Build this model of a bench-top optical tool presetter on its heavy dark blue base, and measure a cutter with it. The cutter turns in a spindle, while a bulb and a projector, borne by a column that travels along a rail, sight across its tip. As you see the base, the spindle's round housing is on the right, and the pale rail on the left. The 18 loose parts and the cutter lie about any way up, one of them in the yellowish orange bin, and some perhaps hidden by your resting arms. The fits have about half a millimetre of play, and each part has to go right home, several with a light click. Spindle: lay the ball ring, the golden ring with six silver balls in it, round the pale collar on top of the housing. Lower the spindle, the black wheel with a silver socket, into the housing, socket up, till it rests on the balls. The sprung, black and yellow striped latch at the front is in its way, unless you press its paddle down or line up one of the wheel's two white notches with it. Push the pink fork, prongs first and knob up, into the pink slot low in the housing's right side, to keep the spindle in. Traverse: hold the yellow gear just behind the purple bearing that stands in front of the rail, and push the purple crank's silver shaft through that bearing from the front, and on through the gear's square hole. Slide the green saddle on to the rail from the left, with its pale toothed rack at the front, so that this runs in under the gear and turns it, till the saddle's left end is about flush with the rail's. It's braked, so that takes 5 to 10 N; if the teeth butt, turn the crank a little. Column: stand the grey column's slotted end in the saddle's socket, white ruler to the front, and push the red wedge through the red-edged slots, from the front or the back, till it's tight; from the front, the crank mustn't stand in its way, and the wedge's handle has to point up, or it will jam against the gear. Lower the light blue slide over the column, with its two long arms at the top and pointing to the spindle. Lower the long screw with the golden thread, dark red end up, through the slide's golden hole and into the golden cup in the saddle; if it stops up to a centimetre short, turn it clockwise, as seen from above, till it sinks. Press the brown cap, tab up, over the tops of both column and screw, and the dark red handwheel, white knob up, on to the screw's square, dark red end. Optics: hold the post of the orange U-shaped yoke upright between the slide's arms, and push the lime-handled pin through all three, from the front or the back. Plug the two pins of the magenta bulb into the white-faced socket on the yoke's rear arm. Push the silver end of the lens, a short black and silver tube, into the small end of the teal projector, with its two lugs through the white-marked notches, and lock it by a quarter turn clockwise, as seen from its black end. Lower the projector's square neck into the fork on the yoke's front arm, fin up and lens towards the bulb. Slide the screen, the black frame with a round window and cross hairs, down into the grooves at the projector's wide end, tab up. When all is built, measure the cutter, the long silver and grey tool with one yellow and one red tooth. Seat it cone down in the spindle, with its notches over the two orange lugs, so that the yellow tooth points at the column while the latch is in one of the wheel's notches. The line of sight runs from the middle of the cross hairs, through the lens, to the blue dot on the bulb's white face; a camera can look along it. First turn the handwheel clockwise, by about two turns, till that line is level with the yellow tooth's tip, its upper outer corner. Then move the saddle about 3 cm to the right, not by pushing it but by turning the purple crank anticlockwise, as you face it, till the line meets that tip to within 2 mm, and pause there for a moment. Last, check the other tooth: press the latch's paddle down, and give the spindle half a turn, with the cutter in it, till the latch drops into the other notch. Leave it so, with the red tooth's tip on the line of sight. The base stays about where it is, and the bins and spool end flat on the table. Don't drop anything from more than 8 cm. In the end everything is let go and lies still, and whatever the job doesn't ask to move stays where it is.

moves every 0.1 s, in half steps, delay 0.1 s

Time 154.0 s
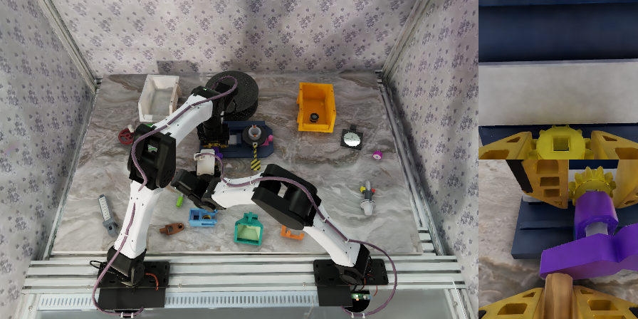C560 R474737379498548588600498504014 L473728396502600495600498502031

hold
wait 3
R499492498497498499508 L499498498500500500508
R499488498496494500500 L501498497
R497486499494494501500 L501498497501500502500
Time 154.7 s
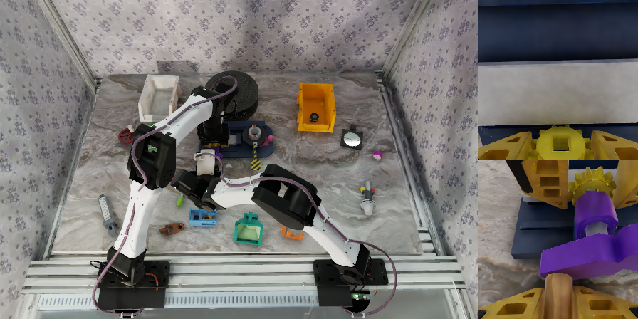C560 R474737379498548588600498504014 L473728395502600495600499502032

R497480497494494501500
R492470497496494502500
R492468497496494502500
R492468497496494502500
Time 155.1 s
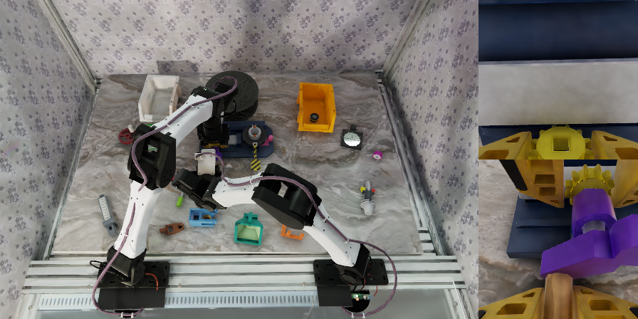C560 R475737380498549587600497504014 L473729395502600495600499502032

R492468497496496502500
R492468497
R492468497
R492468497
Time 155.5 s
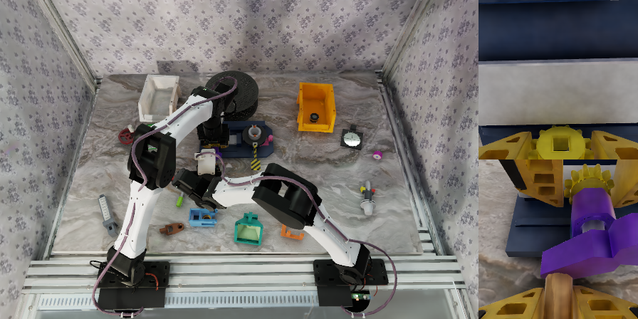C560 R475737379497550586600497505014 L473729395501600495600499502032

R490468498
R492472501
R496480502
R500490500
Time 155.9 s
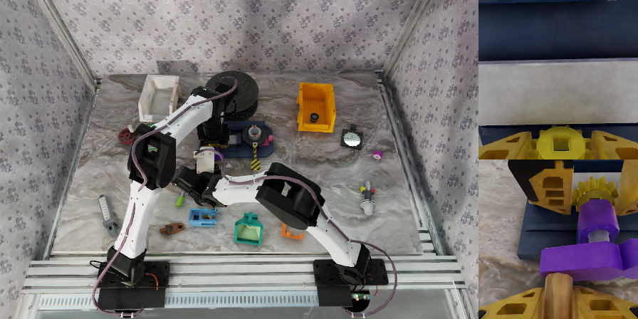C560 R473734379495551586600498507014 L473729395501600495600499502032

R501498502
hold
hold
hold
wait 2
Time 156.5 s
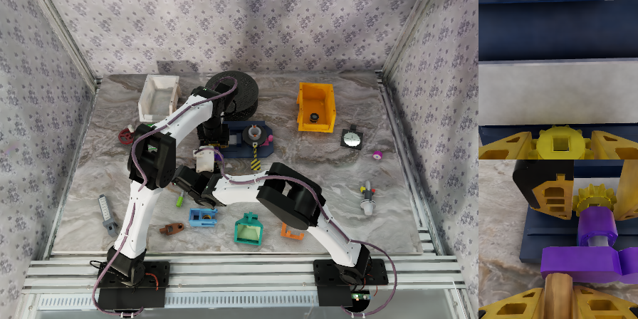C560 R473733379495551586600498506014 L473729395501600495600499502032

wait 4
R500504500498498501500 L501498502
R500502500498496501500 L499498503
hold
R499504498
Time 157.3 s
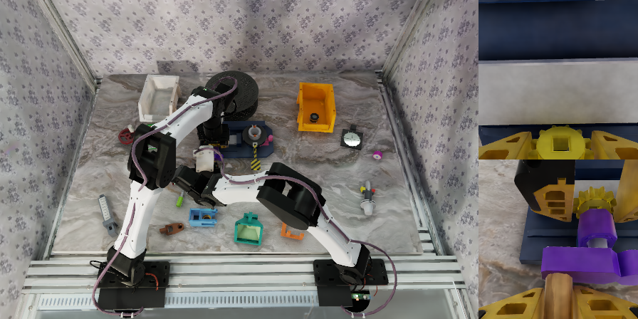C560 R473733379495550586600497507014 L473729395501600495600499502032

R499504498
hold
hold
hold
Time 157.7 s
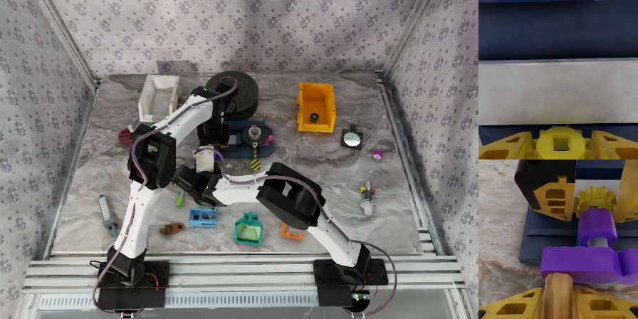C560 R474734379495550586600497507014 L473729395501600495600499502032

hold
hold
R498496501
R498496501
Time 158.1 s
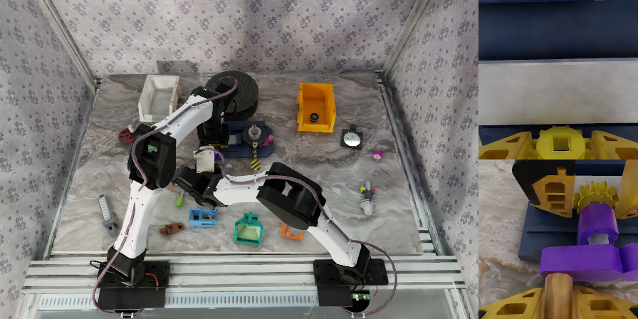C560 R474734379494551586600498508014 L473729395501600495600499502032

hold
hold
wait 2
L500496504
R501500502502502499500 L499496507
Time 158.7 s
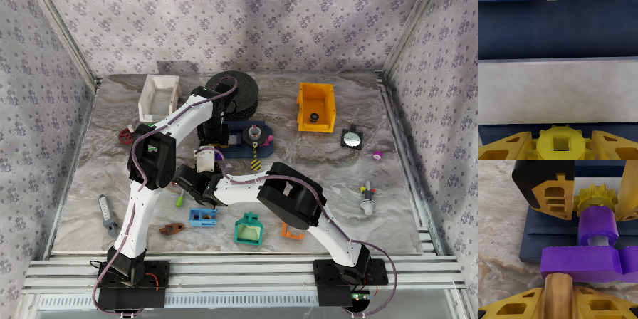C560 R473734379494551586600498508014 L474728395502600495600499502032

L498498505
L496502502
L496506500
L496506500
